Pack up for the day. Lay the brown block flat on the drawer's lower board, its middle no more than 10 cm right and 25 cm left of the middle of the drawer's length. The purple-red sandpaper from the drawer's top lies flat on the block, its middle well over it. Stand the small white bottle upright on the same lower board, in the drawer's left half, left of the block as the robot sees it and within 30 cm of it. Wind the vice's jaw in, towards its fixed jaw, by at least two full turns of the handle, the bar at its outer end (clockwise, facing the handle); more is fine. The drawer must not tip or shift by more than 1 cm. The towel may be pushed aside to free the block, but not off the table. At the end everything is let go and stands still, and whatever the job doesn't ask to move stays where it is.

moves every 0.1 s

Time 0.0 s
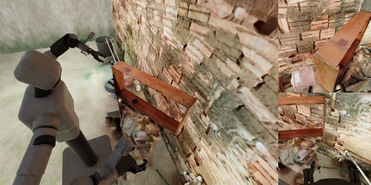C545 R501647304562555555567498426071e394654250 L428652501580560495495499400071e308646474

R501506501501500499500
R502513501
R505530502504500497500
R508542504506500495500
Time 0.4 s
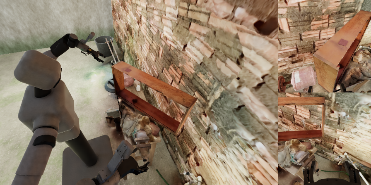C545 R503652304564551556567497426071e391656251 L428652501580560495495499400071e308646474

R508557505507500496500e474511506
R510563506508500495500e478508505
R512570506507500496500
R514571506507500497500
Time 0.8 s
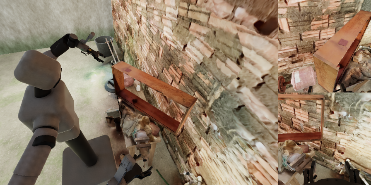C545 R509679307569538562567498426071e385660253 L428652501580560495495499400071e308646474

R516568509506499497500
R519566509505498498500
R521560510504497499500
R522556510502497499500
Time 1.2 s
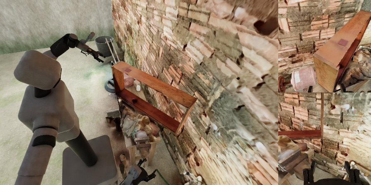C545 R517704310569530566569500428071e394663253 L428652501580560495495499400071e308646474

R522550511501497499500
R523546510501498499500
R526543510500497499500
R528540512500497499500
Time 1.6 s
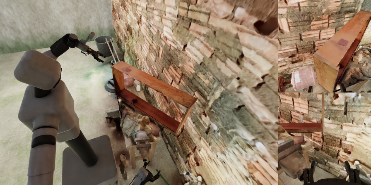C545 R525725314566530569572500431071e410670258 L428652501580560495495499400071e308646474

R532537513501497499500
R534538515501497500500
R533536515501498500500
R529533515501498500500
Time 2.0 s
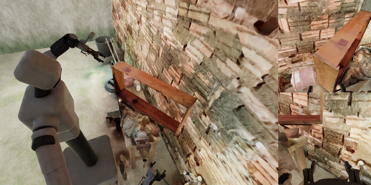C545 R535742319562531572576500435071e422684272 L428652501580560495495499400071e308646474

R516535519
R505537523500499500500
R485538522
R474535516
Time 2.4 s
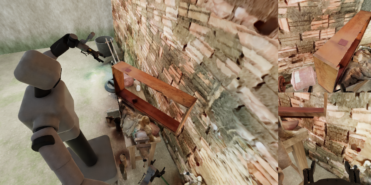C545 R535756326561531573577499436071e429691284 L428652501580560495495499400071e308646474

R474528508
R480519504
R491508501
R496503501
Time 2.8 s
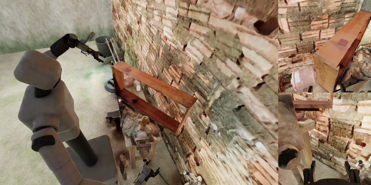C545 R528763328560531573577500436071e425693285 L428652501580560495495499400071e308646474

hold
hold
R494501500
R487502499
R470502495
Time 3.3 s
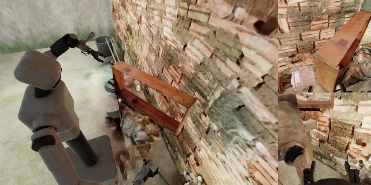C545 R526763328561531573577500436071e423694283 L428652501580560495495499400071e308646474

R455502493
R445491493
R444479493
R455460496
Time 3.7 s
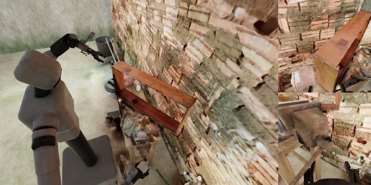C545 R508756324562531572576500435070e406686268 L428652501580560495495499400071e308646474

R467447498
R493437503
R512439506
R537448509e516489496
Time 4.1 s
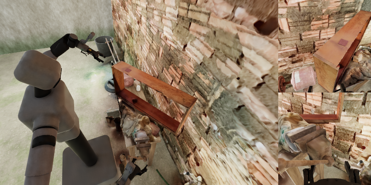C545 R507734325560533573577501436070e402672257 L428652501580560495495499400071e308646474

R552461511e527507508
R560479509502501498500
R560493508502501497500
R556515507
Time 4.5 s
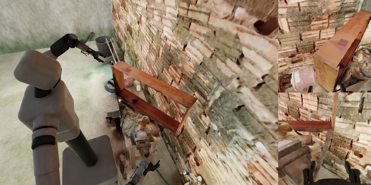C545 R527730329559532574578501438071e415679264 L428652501580560495495499400071e308646474

R552529507
R536543504
R521552503
R494559500
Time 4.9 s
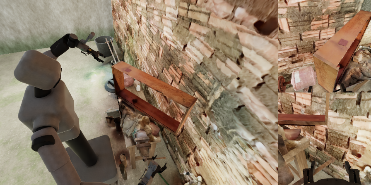C545 R538748330561529574577499437071e426689280 L428652501580560495495499400071e308646474

R475559498
R451546494
R437532492
R433507491
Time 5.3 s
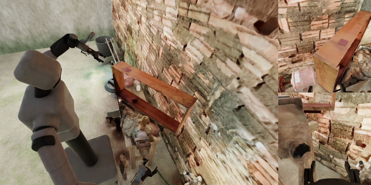C545 R521762328562529573576500435071e417692279 L428652501580560495495499400071e308646474

R436491491e441485459
R446469494e447473458
R458454495
R482440500
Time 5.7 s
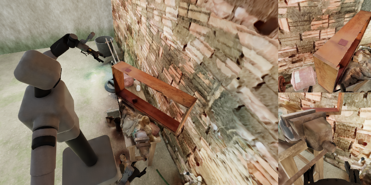C545 R503748325562530573576501435071e400682264 L428652501580560495495499400071e308646474

R499437504
R527442508
R545452511e523496500
R556469510e532513513
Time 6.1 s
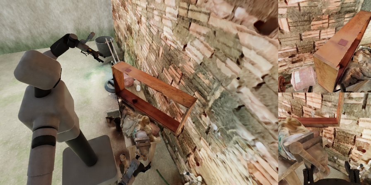C545 R513730328559532574578501437071e404675260 L428652501580560495495499400071e308646474

R560483509
R558507507
R556521507
R543537505
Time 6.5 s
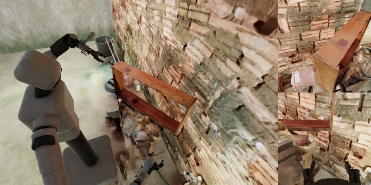C545 R533735331559531574578500438071e419685271 L428652501580560495495499400071e308646474

R531546504
R506557501
R487561499
R461553495
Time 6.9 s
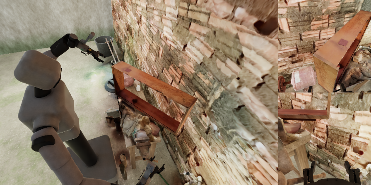C545 R534756331561529574577499436071e426692284 L428652501580560495495499400071e308646474

R444541493
R440520492
R443506492e448497470
R459496495e460495478
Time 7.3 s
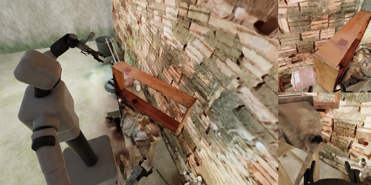C545 R514762328561530573577500436071e411694277 L428652501580560495495499400071e308646474

R472496497
R487497499
R494499501
hold
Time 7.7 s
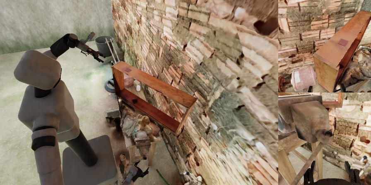C545 R509761328561531573577500436071e406692274 L428652501580560495495499400071e308646474

hold
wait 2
R501499494
R502499487
R506494477499501500500
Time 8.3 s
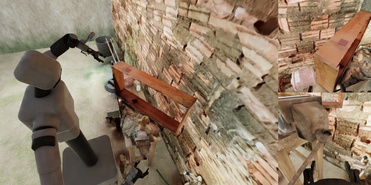C545 R509760325560530574578501437071e406691273 L428652501580560495495499400071e308646474

R508487471
R507470482497500502500
R506456496497500502500
R505441507497498501500
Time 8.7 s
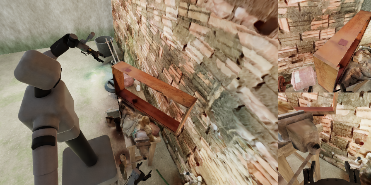C545 R512746320560533573577501436071e404683265 L428652501580560495495499400071e308646474

R502438509496498503500
R503437518495497502500e496468478
R502441526494497502500e500475486
R502452541495497502500
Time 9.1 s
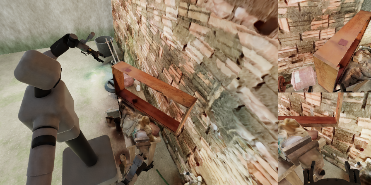C545 R514722329556541572578501438071e404672257 L428652501580560495495499400071e308646474

R502463554495496502500
R501478562495496503500
R501486565495496502500
R501490568496496501500
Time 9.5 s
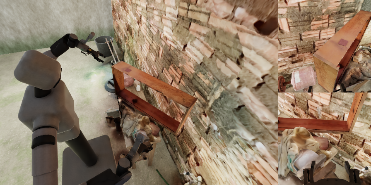C545 R514716350551549570581501441071e413671259 L428652501580560495495499400071e308646474

R503489570497496501500
R503489572498495501500
R503488573498496501500
R503490572497497501500
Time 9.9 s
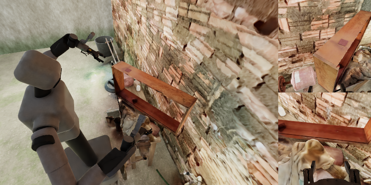C545 R514715380545556569584500446071e428684277 L428652501580560495495499400071e308646474

R502490572497496502500
R502492571497496502500
R503492571496496502500e531509565
R501502563493496504500e529501563
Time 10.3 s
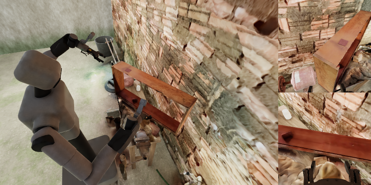C545 R514714407538563567587500451071e442689300 L428652501580560495495499400071e308646474

R501510556491497506500
R502527536485499508500
R502537523481499509500
R503539510481500509500
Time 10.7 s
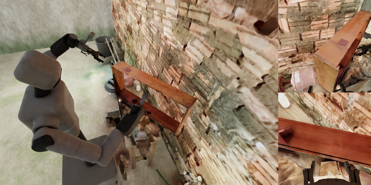C545 R514727420527581552588501453071e451685320 L428652501580560495495499400071e308646474

R503536504483500508500
R503525501488500505500
R503515500492500503500
R503507500496500501500e506489507
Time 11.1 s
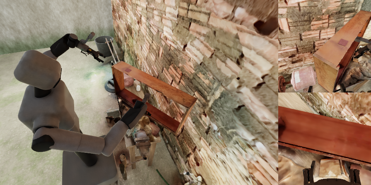C545 R514736422520589540588501453071e455679329 L428652501580560495495499400071e308646474

R502503499e504493501
R504500497
R503500497
R502500498
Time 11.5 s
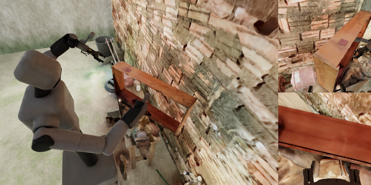C545 R514737421521590539588500453071e456678329 L428652501580560495495499400071e308646474

R502501498
R501501499
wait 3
R498503496498500502500
R497506492496499503500
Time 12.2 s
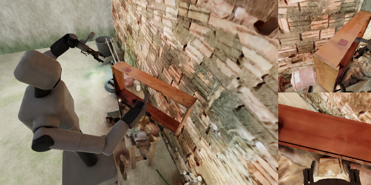C545 R514738420519591538588501453071e456677330 L428652501580560495495499400071e308646474

R495510487493499503500
R494514483490498504500
R497516490491499504500
R503516495493500502500
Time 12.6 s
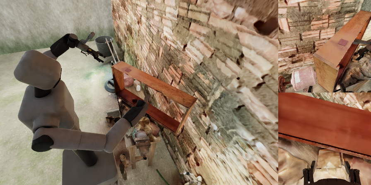C545 R512743416514595528589501455071e458672332 L428652501580560495495499400071e308646474

R502518500494500503500
R502517503494500502500e502485525
R503515503495500501500
R504511502495500501500
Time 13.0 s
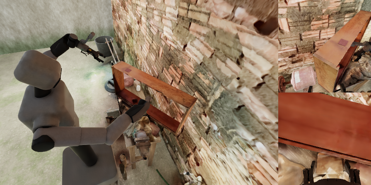C545 R513749418510597522589501455071e459668341 L428652501580560495495499400071e308646474

R502507500497500501460
R501504498498500500460
R500503497499500500460
R500503497499500500460
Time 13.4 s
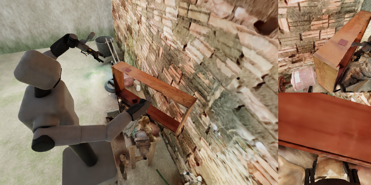C545 R513749419510597521589501455064e458666344 L428652501580560495495499400071e308646474

R500503498499500500460
R500502497
R500502497
R500502498
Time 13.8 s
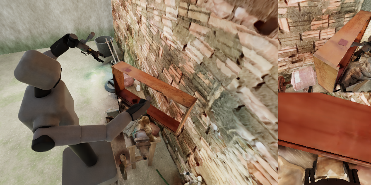C545 R513749419510597521589501455064e458666344 L428652501580560495495499400071e308646474

R500502498
R500502498
R500502498
R500502498
R500502498
R500502498
R500502498
R500502498
R500502498
R500502498
R499501499500504500490
R497500500500508500490
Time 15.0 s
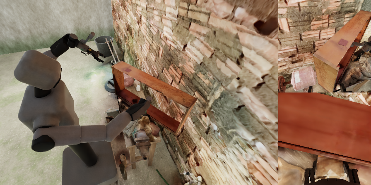C545 R513749418512597520588499452064e458667344 L428652501580560495495499400071e308646474

R494499502501509500490
R492497504502508500490
R491490506504506500490
R495483504503504498490
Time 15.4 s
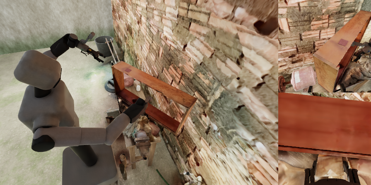C545 R511747419515597521581500442064e457671340 L428652501580560495495499400071e308646474

R496476506504504497490
R496472508505504496490
R498469515506505496490
R500469520507506496490
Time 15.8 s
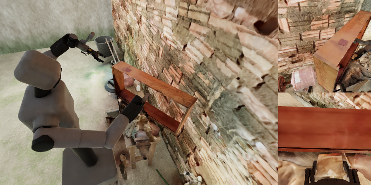C545 R511737421522595524576498436064e458671337 L428652501580560495495499400071e308646474

R509478533507505497490e502486518
R517489542506504498490e503472534
R522494533503503496490
R517497527502502497490
